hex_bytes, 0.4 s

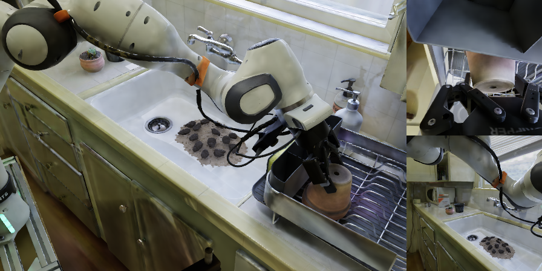R 294 600 580, 51 80 -31, 48 3 88, 76. Camera 918, 0 63 78, 100 0 0

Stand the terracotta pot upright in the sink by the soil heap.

63D6F65E180080080094A
